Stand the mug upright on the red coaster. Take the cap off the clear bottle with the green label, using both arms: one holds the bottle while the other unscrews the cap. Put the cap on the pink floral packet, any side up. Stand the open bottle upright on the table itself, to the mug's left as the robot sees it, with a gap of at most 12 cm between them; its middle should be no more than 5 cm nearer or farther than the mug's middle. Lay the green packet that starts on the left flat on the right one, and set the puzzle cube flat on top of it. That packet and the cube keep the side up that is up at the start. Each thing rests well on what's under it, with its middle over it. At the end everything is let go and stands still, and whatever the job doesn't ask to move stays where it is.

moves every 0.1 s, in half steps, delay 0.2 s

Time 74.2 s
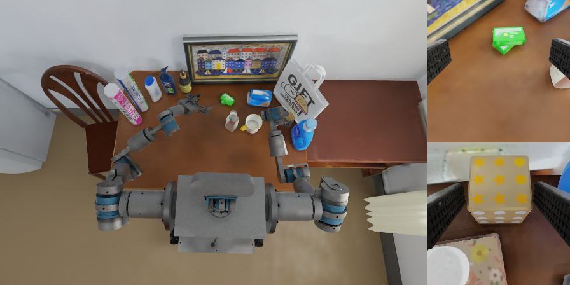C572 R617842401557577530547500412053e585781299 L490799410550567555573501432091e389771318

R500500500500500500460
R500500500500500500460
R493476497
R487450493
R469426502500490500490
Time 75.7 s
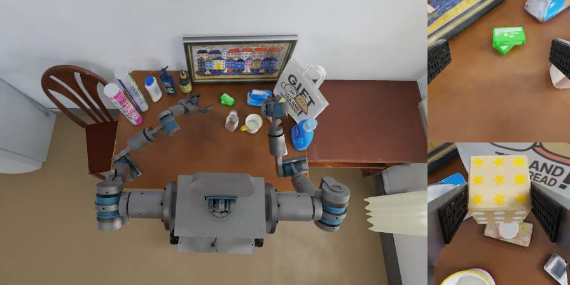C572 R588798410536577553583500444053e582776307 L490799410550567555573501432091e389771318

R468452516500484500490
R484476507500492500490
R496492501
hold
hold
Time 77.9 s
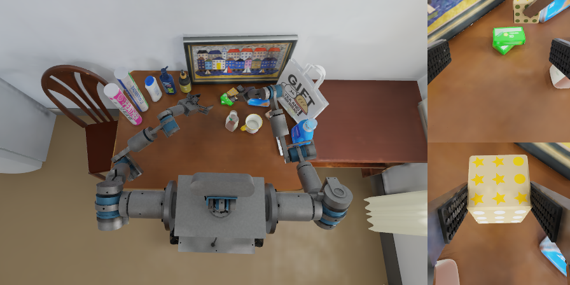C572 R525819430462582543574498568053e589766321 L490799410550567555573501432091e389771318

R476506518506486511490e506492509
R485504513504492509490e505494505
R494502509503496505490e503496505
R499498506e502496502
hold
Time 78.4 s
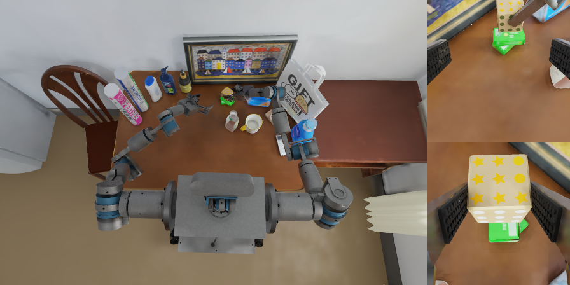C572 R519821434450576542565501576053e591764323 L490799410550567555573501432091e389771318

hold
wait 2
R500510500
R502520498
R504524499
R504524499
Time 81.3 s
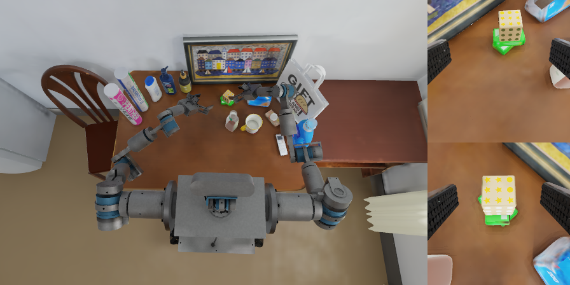C572 R530809428451577541564500576079e596767321 L490799410550567555573501432091e389771318

R504494499
hold
hold
hold
hold
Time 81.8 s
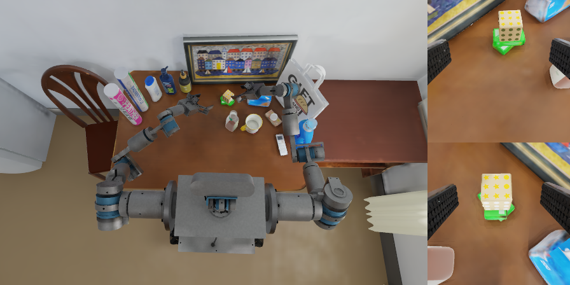C572 R532807427451577541564500576079e598767321 L490799410550567555573501432091e389771318

hold
hold
hold
hold
hold
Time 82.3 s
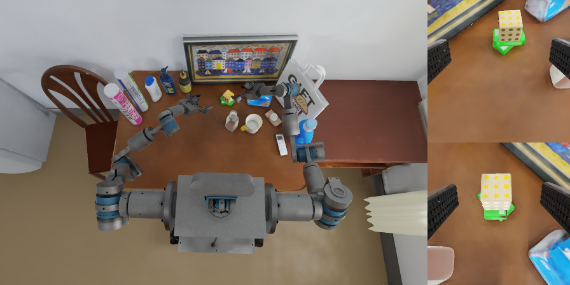C572 R532807427451577541565500576079e598767321 L490799410550567555573501432091e389771318

hold
hold
hold
hold
hold
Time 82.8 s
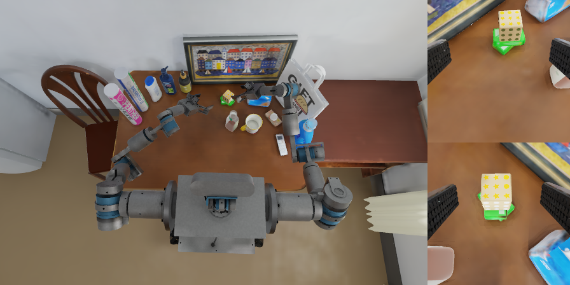C572 R532807427451577541565500576079e598767321 L490799410550567555573501432091e389771318

done
